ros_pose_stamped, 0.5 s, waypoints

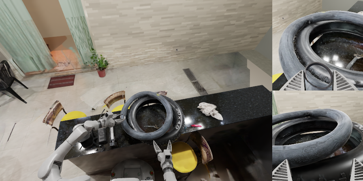R 359 -264 156, 94 -1 -35, -1 -100 0, 119. L 573 76 202, 54 -64 -54, -76 -65 1, 53. Camera -57 -53 1269, 67 -1 -75, -2 -100 -1
right_pose: {position: {x: 0.3586, y: -0.2637, z: 0.1558}, orientation: {x: 0.823, y: -0.006, z: 0.568, w: 0.002}}
right_gripper: {position: 0.1187}
left_pose: {position: {x: 0.5729, y: 0.0755, z: 0.2016}, orientation: {x: 0.800, y: -0.365, z: 0.432, w: 0.202}}
left_gripper: {position: 0.0535}

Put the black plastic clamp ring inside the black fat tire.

left_pose: {position: {x: 0.6339, y: -0.0792, z: 0.1477}, orientation: {x: 0.867, y: -0.327, z: 0.350, w: 0.139}}
left_gripper: {position: 0.0128}
